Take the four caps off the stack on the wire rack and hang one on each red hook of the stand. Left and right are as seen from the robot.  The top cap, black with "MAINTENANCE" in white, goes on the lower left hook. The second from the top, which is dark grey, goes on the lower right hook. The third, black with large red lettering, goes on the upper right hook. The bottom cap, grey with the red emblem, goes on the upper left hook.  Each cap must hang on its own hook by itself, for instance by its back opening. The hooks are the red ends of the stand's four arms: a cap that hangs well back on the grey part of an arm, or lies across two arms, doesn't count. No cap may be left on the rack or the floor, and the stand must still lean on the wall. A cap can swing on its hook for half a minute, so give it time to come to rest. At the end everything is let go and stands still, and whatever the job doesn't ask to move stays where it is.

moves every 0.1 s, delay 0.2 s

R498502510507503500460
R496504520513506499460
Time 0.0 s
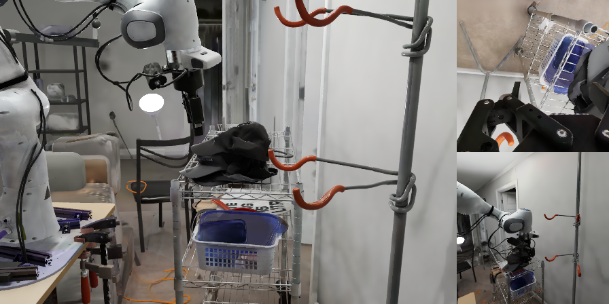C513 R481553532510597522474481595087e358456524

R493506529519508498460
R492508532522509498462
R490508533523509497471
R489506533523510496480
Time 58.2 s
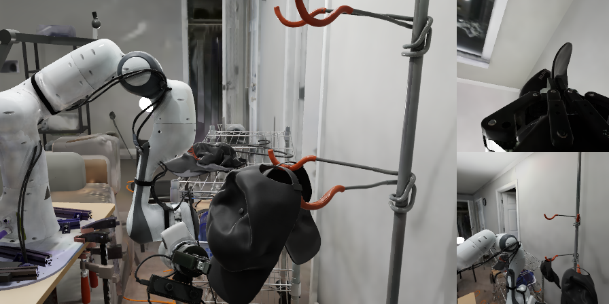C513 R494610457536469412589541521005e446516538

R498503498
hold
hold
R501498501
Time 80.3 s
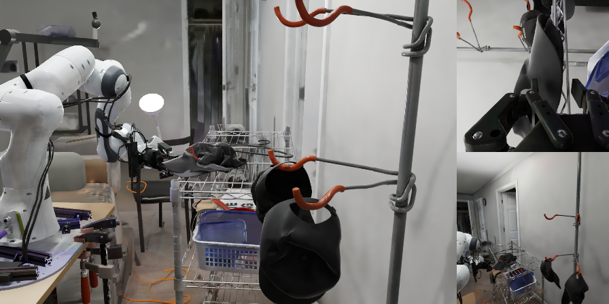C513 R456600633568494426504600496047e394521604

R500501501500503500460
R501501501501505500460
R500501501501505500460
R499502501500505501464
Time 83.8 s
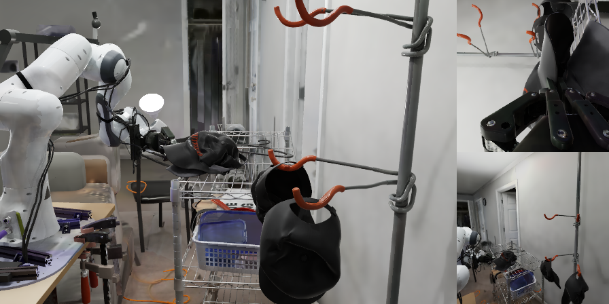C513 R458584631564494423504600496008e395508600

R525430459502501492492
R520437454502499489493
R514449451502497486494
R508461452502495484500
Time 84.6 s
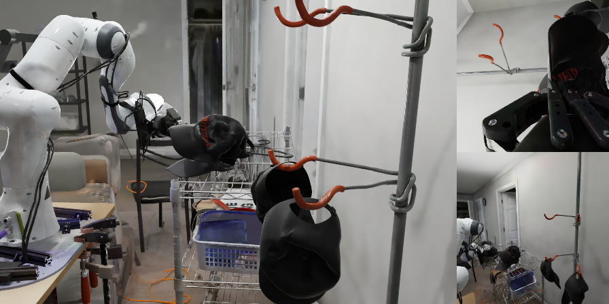C513 R466561610557485419518598495004e398491588

R504479464504495484496
R504478463504495484496
R504477462504495483496
R504476458504494482496
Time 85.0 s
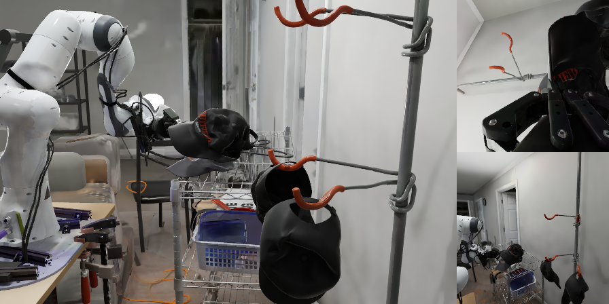C513 R466558598555478419531595495004e398486584

R504478465503494484496
R504477464503494484496
R504476463503494483496
R505475459504494481496
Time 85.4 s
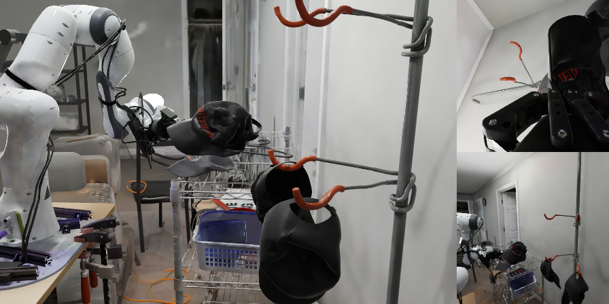C513 R467555586552472419543590496004e398482580

R505477467503494484496
R506476466503494483496e490483484
R506475465503494483496
R506474462503494481496
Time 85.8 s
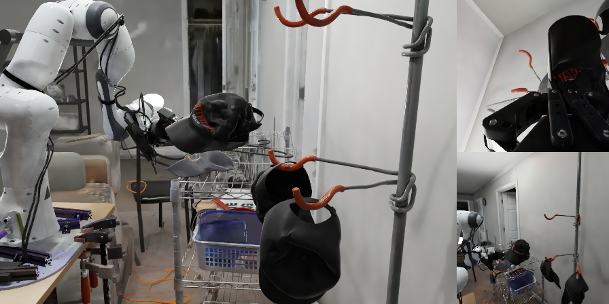C513 R467551574547467418555584497004e398479576

R506477470502493484496
R506477469502493484496
R507476467503493484496
R508475462503494483496
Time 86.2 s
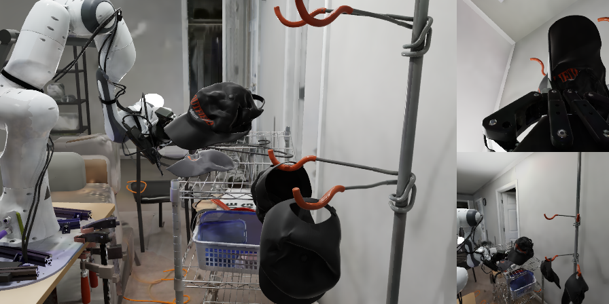C513 R467547562541461418566575497004e398476573

R508477469502494485496
R509476467502494486496
R509475466502495486496
R509474462503495485496
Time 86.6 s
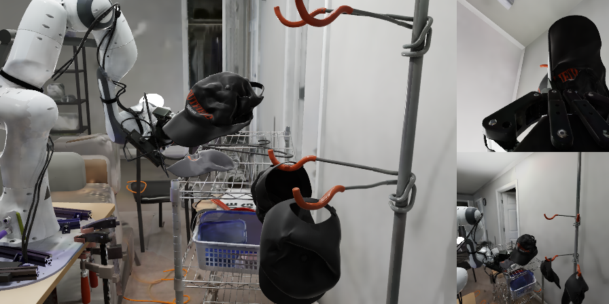C513 R467543551536457417574567498004e398473569

R509476469503495487496
R509476467503496487496
R509476466503496487496
R510475462503497487496
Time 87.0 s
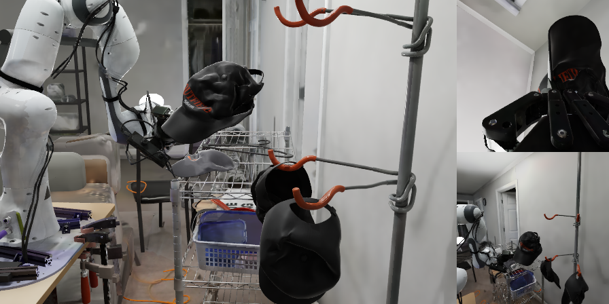C513 R468539539529455416581559496004e399471565

R510478469503496489496
R510478466504497489496
R510479465504497490496
R511478460505497489496
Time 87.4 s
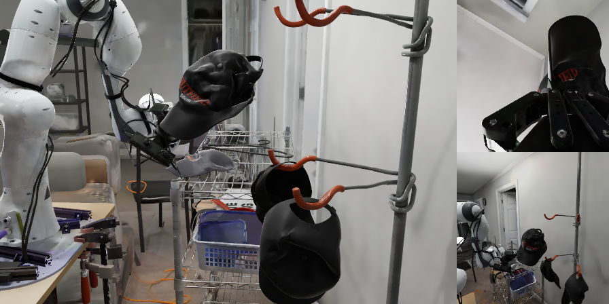C513 R468535528522453414586551494004e399469560

R511481467505496491496
R512482464506497491496
R512481463506498492496
R513480459506499492496
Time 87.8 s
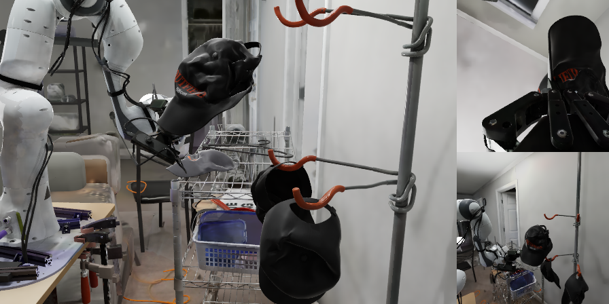C513 R468530517514453413589545490004e398466554

R512483466505498493496
R512482464506498493496
R513482463506499493496
R513480459506500492496
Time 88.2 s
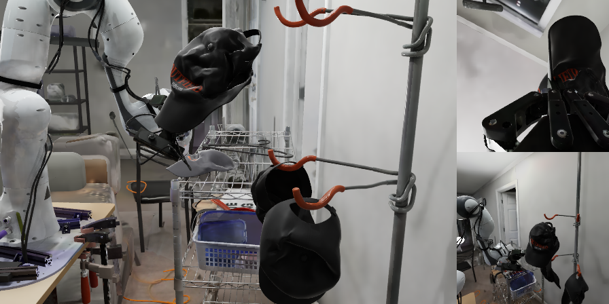C513 R469526505506456411590541486004e397464549

R513482466506499493496
R514481464506499493496
R516479463506500493496
R517477460506501493496
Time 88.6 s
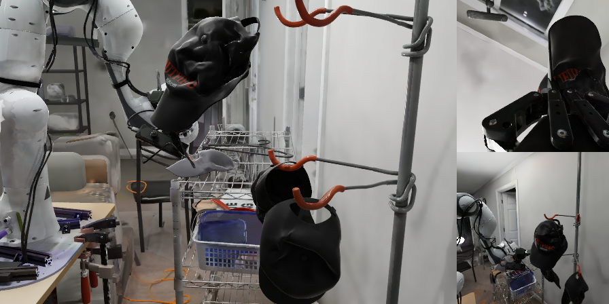C513 R469523494499459409591537482004e396462543

R517479467505500494496
R517479465505500495496
R518478464505501495496
R519477461505501495496
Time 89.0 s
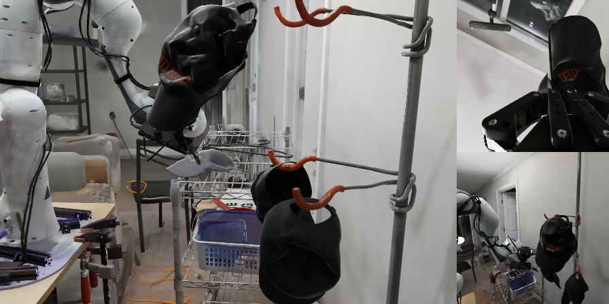C513 R469519482491463407592533478004e394461538

R518478466504501496496
R518478469504500496496
R518480474503499496496
R518481478503498497496
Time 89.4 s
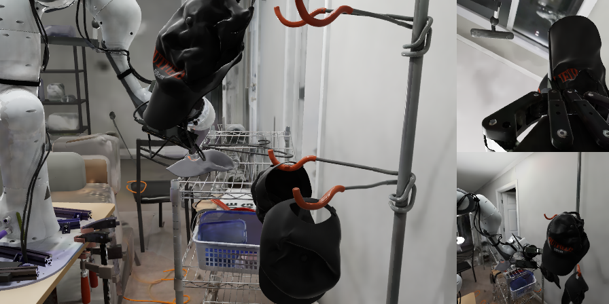C513 R470516471483468407591531473004e393460535

R518482480502498497496
R518483483502497497496
R518484486502497498496
R518485488501496498496
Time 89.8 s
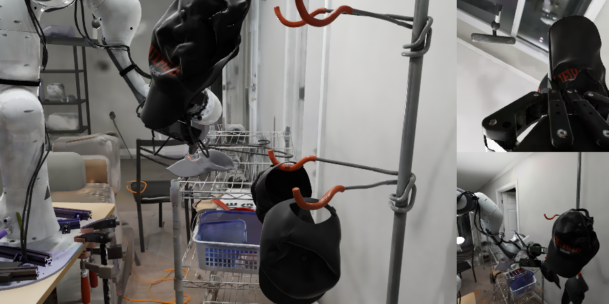C513 R470514464478471407591529469004e393460533

R517485489501496498496
R517485490500496498496
R517485489500496498496
R517486491500495499496
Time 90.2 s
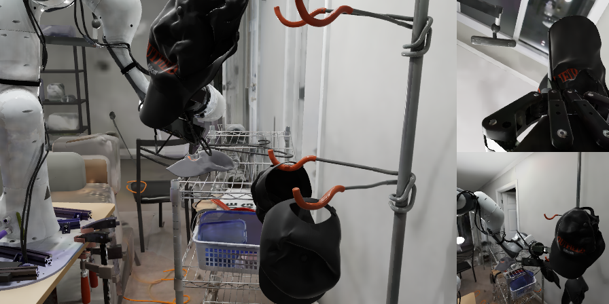C513 R470513461475473407590528468004e393460532

R518487494500495499496
R517488496500494499496
R517488498500494499496
R517488499499494499496
